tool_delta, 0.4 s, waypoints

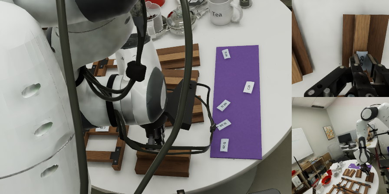R -154 801 429, -4 98 -17, -15 -18 -97, 18. Camera 853, -19 79 59, 97 23 0

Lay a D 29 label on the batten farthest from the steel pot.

R501497500500501500490
